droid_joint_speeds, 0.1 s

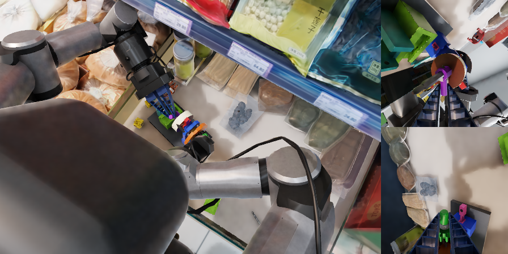R joints -78 -23 101 -121 -28 105 137, 318 -31 104, 64 -12 -76, -74 18 -65, 14. L joints -53 38 -51 -39 130 93 67, 338 97 124, -35 -83 -43, 63 -55 55, 10. Camera 112 -112 886, 28 18 -94, 54 -84 0

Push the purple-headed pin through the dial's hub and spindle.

[0.00, 0.00, 0.00, 0.00, 0.00, 0.00, 0.00, 1.00, -0.03, 0.00, 0.00, 0.01, 0.01, 0.05, 0.00, 1.00]
